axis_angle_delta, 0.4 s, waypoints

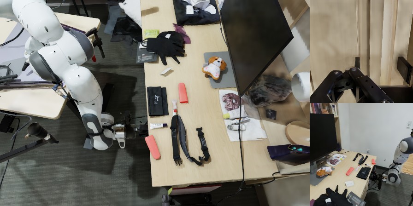R 588 -266 -110, 97 23 -7, 7 -1 100, 60. Camera 638 -613 919, -8 44 -89, 98 18 0

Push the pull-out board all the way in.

position: 0.2 0.8 -0.4; rotation: -0.76 0.55 -0.33 1.7; gripper: 6.0
